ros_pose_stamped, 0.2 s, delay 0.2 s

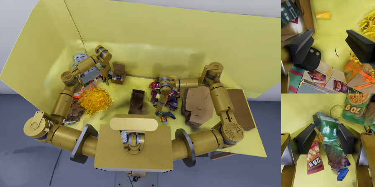R 305 -175 25, 2 -1 -100, 88 -48 2, 39. L 564 257 77, 0 0 -100, -96 28 0, 57. Camera -174 -20 1198, 49 0 -87, 2 -100 1
right_pose: {position: {x: 0.3051, y: -0.1752, z: 0.0254}, orientation: {x: 0.861, y: 0.509, z: 0.006, w: 0.010}}
right_gripper: {position: 0.0388}
left_pose: {position: {x: 0.5638, y: 0.2566, z: 0.0775}, orientation: {x: 0.599, y: -0.801, z: 0.002, w: 0.000}}
left_gripper: {position: 0.0567}

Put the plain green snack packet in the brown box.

right_pose: {position: {x: 0.3052, y: -0.1739, z: 0.0324}, orientation: {x: 0.860, y: 0.509, z: 0.007, w: 0.010}}
right_gripper: {position: 0.0328}
left_pose: {position: {x: 0.5638, y: 0.2565, z: 0.0775}, orientation: {x: 0.599, y: -0.801, z: 0.002, w: 0.000}}
left_gripper: {position: 0.0559}
